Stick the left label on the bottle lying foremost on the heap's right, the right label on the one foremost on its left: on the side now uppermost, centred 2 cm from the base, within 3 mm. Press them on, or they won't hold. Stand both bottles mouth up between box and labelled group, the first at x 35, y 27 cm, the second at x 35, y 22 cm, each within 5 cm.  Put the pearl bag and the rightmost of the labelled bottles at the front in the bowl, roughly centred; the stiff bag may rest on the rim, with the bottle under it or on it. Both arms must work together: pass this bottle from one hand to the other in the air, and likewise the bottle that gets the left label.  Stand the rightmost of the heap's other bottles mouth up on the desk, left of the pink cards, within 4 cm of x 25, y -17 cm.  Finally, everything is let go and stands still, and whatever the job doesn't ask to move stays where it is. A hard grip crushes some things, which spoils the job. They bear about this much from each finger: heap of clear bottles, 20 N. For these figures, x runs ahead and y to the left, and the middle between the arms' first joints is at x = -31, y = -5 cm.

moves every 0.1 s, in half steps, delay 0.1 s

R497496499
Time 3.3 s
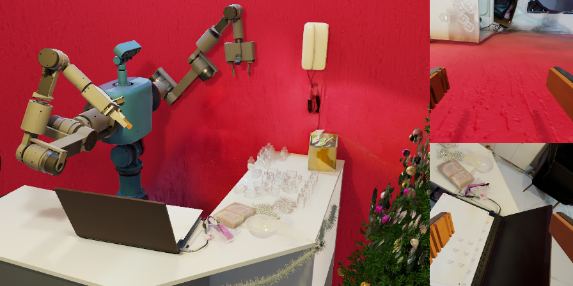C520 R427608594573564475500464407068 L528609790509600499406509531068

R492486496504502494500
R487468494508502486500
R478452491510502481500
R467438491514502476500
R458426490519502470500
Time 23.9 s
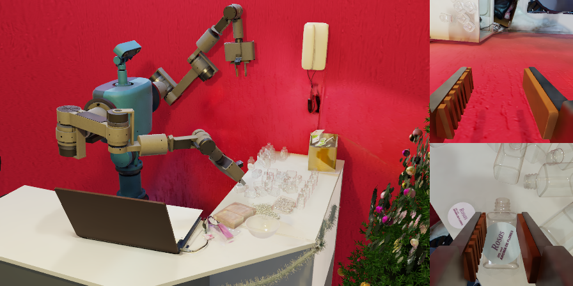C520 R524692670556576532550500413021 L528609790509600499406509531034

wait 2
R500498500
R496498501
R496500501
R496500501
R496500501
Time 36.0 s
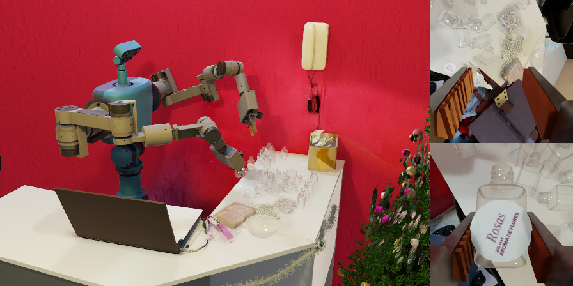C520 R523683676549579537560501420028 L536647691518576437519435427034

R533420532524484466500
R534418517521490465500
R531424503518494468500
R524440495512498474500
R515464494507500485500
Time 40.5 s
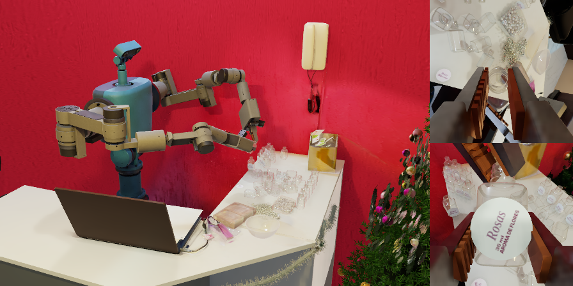C520 R533659681566547558569493428028 L537654686518576437519435427012

R500500500500500500516
hold
hold
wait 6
R486488486
R458466460
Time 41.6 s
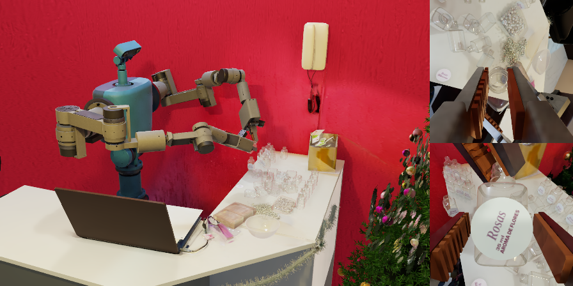C520 R532659681566547559569494428044 L537654686518576437519435427012

R452464456
R478482470
R497496491
hold
hold
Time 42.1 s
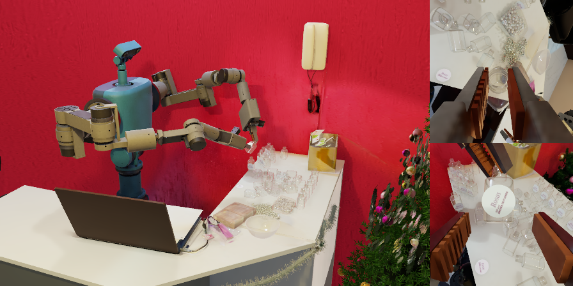C520 R525654674566547558568494427044 L537654686518576437519435427012

hold
L503504503
L513512512505500496500
L528524524513496489500
L540536534518494485500
L550542543521494482500
L555544552524494478500
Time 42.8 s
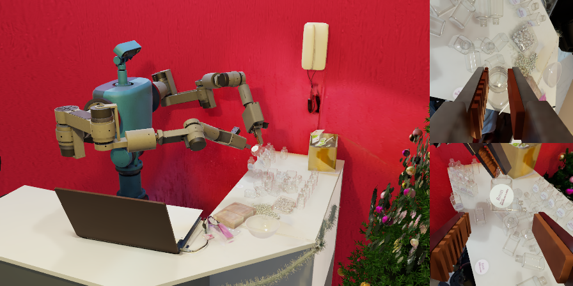C520 R525654674566547558568494427044 L545660692527579445516440421012

L563542562527492475500
L567538565530492472500
L567532567532492471500
L567522565531492469500
L563512562531494467500
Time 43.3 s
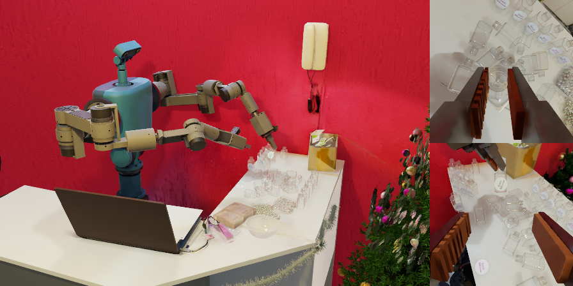C520 R525654674566547558568494427044 L562670708551581471509461408012

L559504561529494468500
L552496555527496469500
L544490545524496472500
L537486537523496475500
L530482529520498478500
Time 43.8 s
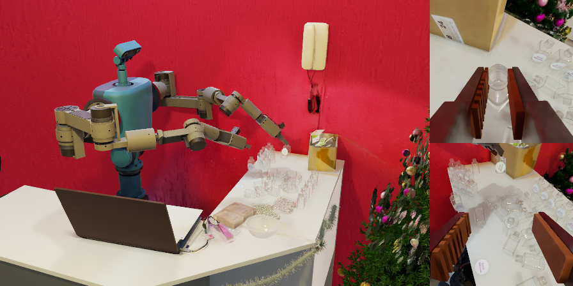C520 R525654674566547558568494427044 L576669723574567493506483402012

L521484522515498482500
L514488516510498486500
L507492508505500492500
L503498503
hold
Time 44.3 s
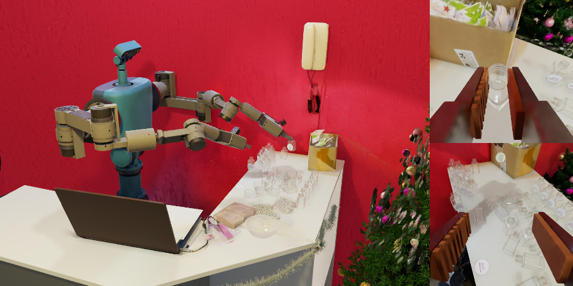C520 R525654674566547558568494427044 L580666727582558500505493400012

hold
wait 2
L500542534503490508500
L494620598506472523500
L487632609507468525500
L492564554504484511500
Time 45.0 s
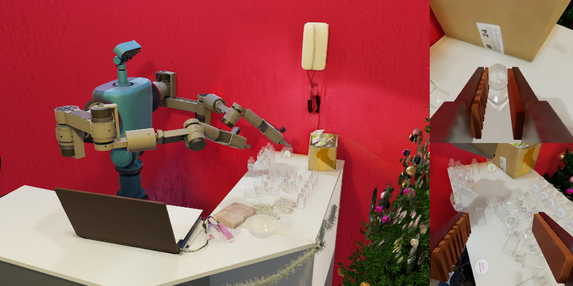C520 R525654674566547558568494427044 L580682740575565512518497402012

L499512509
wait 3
L500502500
L500504500
L499504498
L499504498
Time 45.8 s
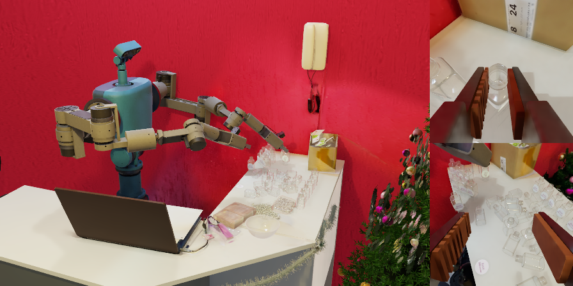C520 R525654674566547558568494427044 L579687744572567517523499403012

L499504498
L500504500
L500506500
L500506500
L499504498
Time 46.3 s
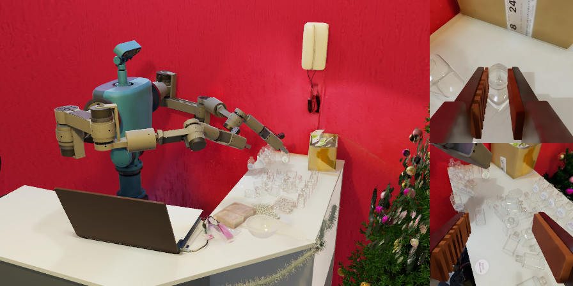C520 R525654674566547558568494427044 L579688744572567517523499403012

L499504498
L499504498
L502504499
L502506499500502500500
L499506498
